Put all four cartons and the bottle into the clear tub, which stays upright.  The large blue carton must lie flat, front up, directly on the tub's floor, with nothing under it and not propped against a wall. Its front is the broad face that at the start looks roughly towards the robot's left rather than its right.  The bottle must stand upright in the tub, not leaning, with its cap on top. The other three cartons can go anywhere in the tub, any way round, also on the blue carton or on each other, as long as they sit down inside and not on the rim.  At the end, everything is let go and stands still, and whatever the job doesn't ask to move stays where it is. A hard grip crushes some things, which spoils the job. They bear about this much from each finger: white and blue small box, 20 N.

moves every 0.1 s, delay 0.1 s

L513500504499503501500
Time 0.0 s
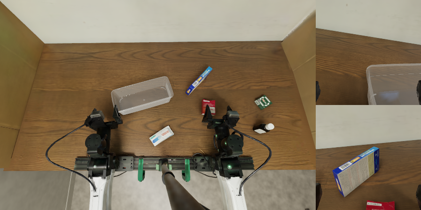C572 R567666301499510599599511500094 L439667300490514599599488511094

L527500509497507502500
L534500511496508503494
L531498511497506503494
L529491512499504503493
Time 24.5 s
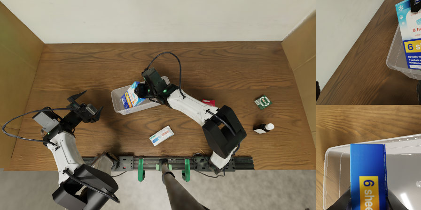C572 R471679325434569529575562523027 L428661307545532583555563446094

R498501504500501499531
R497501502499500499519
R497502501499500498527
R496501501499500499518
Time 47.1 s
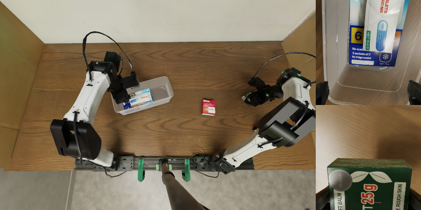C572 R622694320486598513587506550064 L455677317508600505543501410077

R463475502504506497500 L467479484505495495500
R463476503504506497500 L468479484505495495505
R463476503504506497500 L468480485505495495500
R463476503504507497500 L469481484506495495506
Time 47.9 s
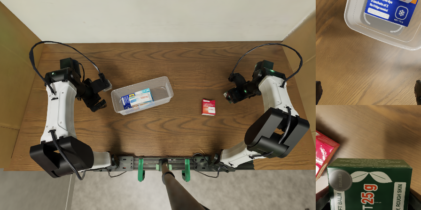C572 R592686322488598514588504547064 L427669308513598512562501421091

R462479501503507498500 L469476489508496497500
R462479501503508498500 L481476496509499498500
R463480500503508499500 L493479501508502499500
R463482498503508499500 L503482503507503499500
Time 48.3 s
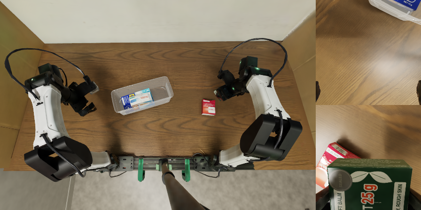C572 R580683323489598515589503546064 L419667305514598514566501425094

R464482497503508499500 L503484503506502499500
R463483497503508499500 L502484502506502500500
R464483498503508499500 L502484502506502500500
R464484498503508499500 L501487502505501500500
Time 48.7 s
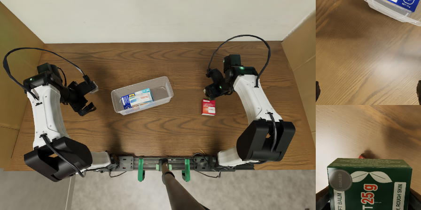C572 R564681323490599514590503544064 L419665305515597516565503424094

R464482500503508499500 L501491501504500500500
R464481502504508499500 L501496500
R464479506506508499500
R464480508506508500500
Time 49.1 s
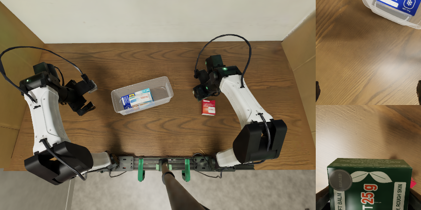C572 R551680321491599512590503543064 L420663305515597520564505424094

R464482508505508500500
R464486508504508500500
R463490508503508500500
R463491508503508500500
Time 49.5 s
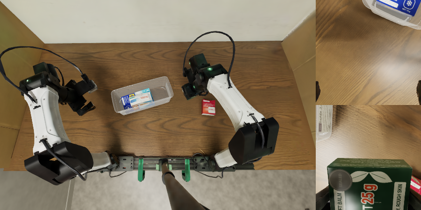C572 R538677322492599514591502541064 L420663305516597520564505424094

R463490508504508500500
R463489508504508500500
R462489508504508500500
R462490509504508500500
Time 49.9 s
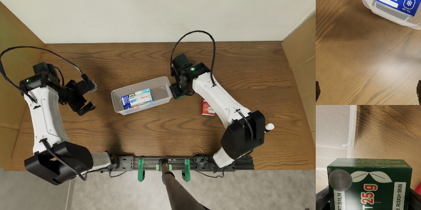C572 R524677322493599514592501539064 L420663305516597520564505424094

R462490509504507500500
R462490509504507500500
R462490509504507500500
R461490509504507501500
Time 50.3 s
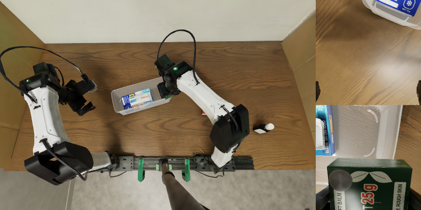C572 R510677323494599514593500537064 L420663305515597520564505424094

R461491508504507501500
R464491508504507501500
R469490508504506501500
R475490508504506501500
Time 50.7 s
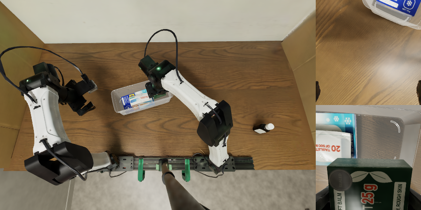C572 R497678323495599514594500534064 L420663305515597520564505424094

R485490509505505501500
R488490508505505501500
R489490507504504500500
R488491507504504500500
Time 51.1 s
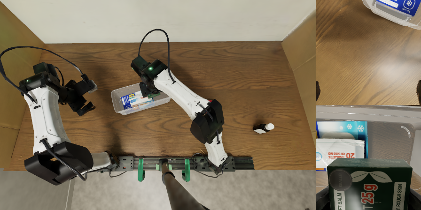C572 R491677324495599515595500532064 L420663305515597520564505424094

R488492507504503501500
R490492506504503501500
R491491506504503501500
R491491506504503500500
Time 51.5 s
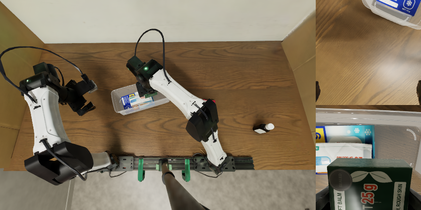C572 R487678324495599515595500531064 L420663305516597520564505424094

R491492506503503500500
R494492506503503500500
R497492506504502501500
R499491506504502501500
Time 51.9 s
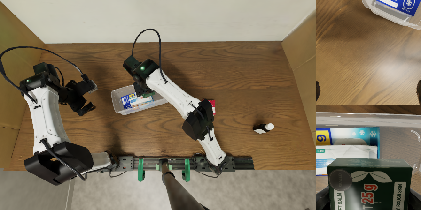C572 R485678324496599515595499531064 L420663305516597520564505424094

R500491505504502501500
R500491505504502501500
R500491505504502501500
R500491505504502501500
R499492504503501501500
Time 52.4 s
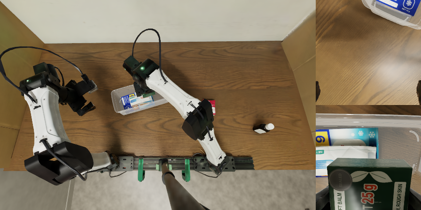C572 R485678325497599516596498529064 L420663305516597520564505424094

R498492503503501502500
R498492502
R499494501
R500494499
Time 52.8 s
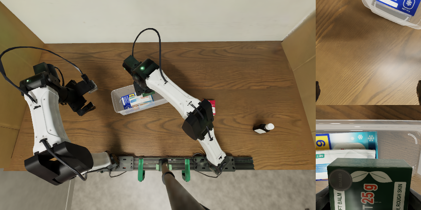C572 R485677325497598518596498528064 L420663305516597520564505424094

R500494499
R500494500
R500494500
R500495500
R500496500
R500498500
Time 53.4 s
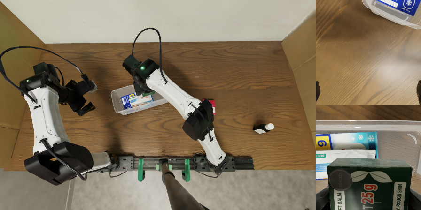C572 R485676325496598518596499528064 L420663305516597520564505424094

hold
hold
hold
R499516499498499498500
R498531499496499497500
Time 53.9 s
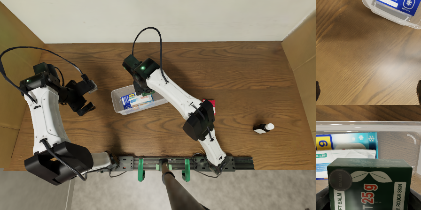C572 R484675326495598519596499528064 L420663305516597520564505424094

R499536497495499496500
R503540494494499496500
R504541494495499497500
R506542492495499496500
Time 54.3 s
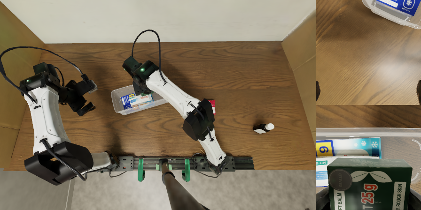C572 R483682327494598520596500528064 L420663305516597520564505424094

R506537492495499497500
R501529497496499498500
R498525500497499499500
R498521500
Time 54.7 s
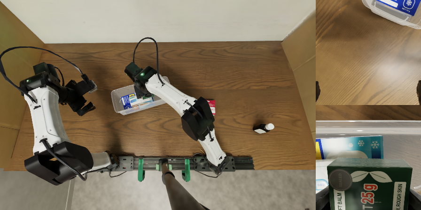C572 R483689327495598519596500528064 L420663305516597520564505424094

R501522497496499498500
R503522495495499497500
R504522494495499497500
R504522494495499496500
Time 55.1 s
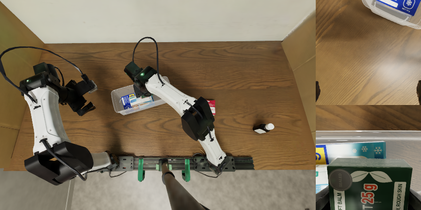C572 R482688328493598521596501528064 L420663305516597520564505424094

R504522494495499496500
R504520495495499497500
R503519495495499497500
R503515496496499498514
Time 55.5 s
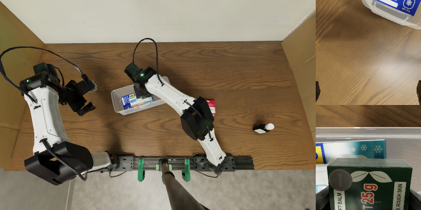C572 R482691327494598519596500529064 L420663305516597520564505424094

R502508498498500499512
R501502499500500500506
hold
hold
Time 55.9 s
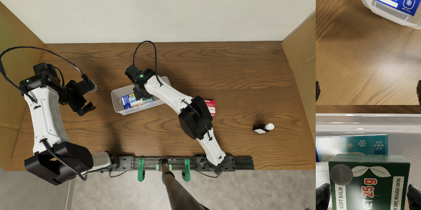C572 R483694326496599516596499529076 L420663305516597520564505424094

R499497502
R500473498
R501450495
R509438494503501502500
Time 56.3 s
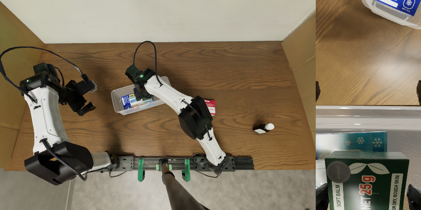C572 R485693324498599514596498529076 L420663305516597520564505424094

R513437497507503505500
R527452493507504504505
R537463491507506504505
R544476492506507502505
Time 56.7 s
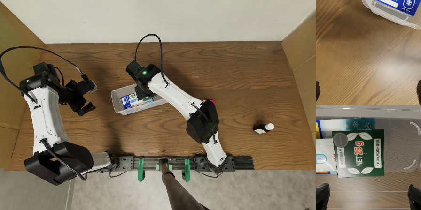C572 R489681321497599515596498529079 L420663305516597520564505424094

R547483495506508501500
R547485495507508501500
R546484495507507501500
R546483495508507501505
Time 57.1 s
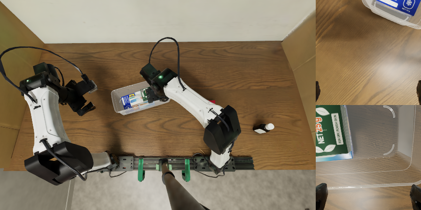C572 R503679317497598517597499522082 L420663305516597520564505424094

R545484495508507501505
R546487494507507500505
R546489494507506500500
R546491495507506500500
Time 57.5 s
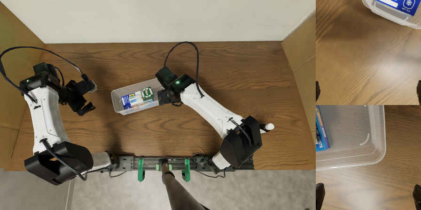C572 R517678314498598521599499515089 L420663305516597520564505424094

R545492494507506500500
R545493494507506500500
R545495494507506499500
R544497494507505499500
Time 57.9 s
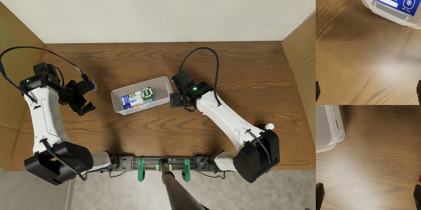C572 R531679311498597525600500508089 L420663305516597520564505424094

R544499493507505499500
R544500492507505499500
R543501492506505499500
R542502492506504499500
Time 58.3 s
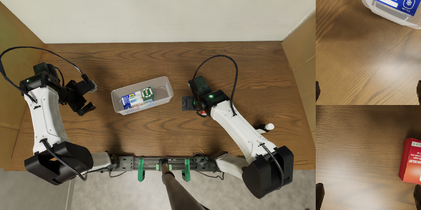C572 R545682308500596529600499501089 L420663305516597520564505424094

R541504492505504500500
R526501494504502500500
R522500495504501500500
R521500496504501501500
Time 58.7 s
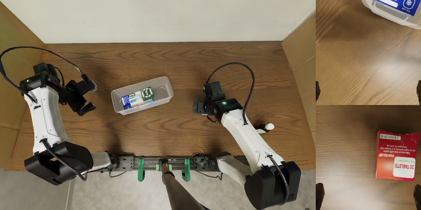C572 R557684306503595532600499495089 L420663305516597520564505424094

R524501495504502501500
R515499497504501501500
R511498497503500501500
R511498498503500501500
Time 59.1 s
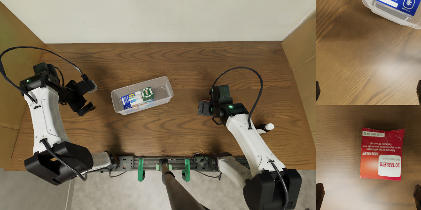C572 R564686304504594534600499493089 L420663305516597520564505424094

R512498498504501500500
R510497498504501500500
R509497498503501500500
R510497499503501501500
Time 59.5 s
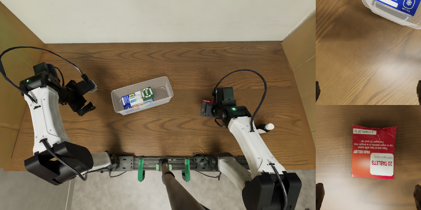C572 R567687303504594535600499491089 L420663305516597520564505424094

R509497499503501501500
R509497499503501501500
R505496500503500501500
R503495501503500500500
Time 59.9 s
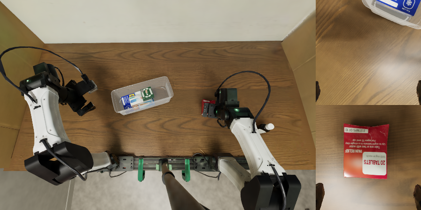C572 R570688302504594535599499490089 L420663305516597520564505424094

R501495501503500500500
R501494501503500500500
R501494501503500501500
R501494501503500501500
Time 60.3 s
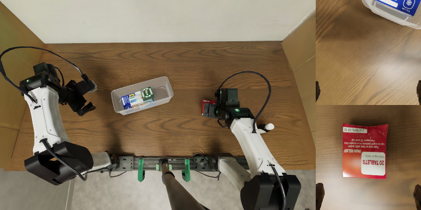C572 R570688303504593535600499491089 L420663305516597520564505424094

R501496501
hold
hold
hold
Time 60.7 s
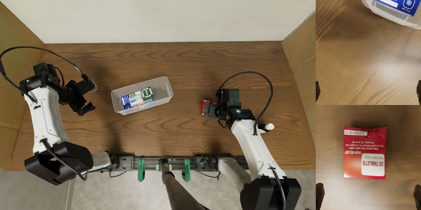C572 R570687303504593537600500491089 L420663305516597520564505424094

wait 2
R497512505506503499500
R494524510512506498500
R496534509508506499500
R500537509502506499500
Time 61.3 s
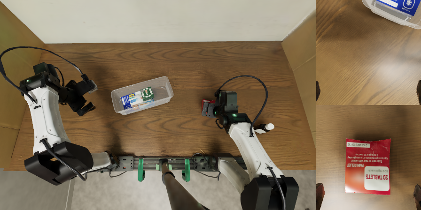C572 R569692307504587549599502489089 L420663305516597520564505424094

R503535511498505498500
R503536509496504498500
R503529507496503498500
R503525505496502499500
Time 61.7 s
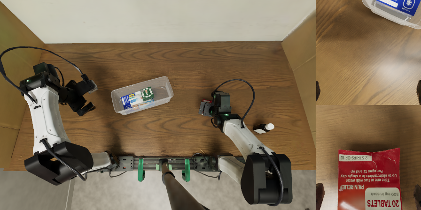C572 R569702312505586550599502486089 L420663305516597520564505424094

R503516501497502499500
R501511499497501499500
R501507498498501499495
R501506498498501499495
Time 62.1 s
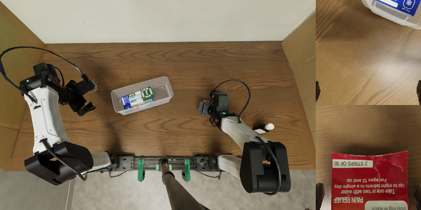C572 R569705313505587549599502486089 L420663305516597520564505424094

R501506498498501499490
R501506497497501499490
R501505498498501499490
R501502499499501499490
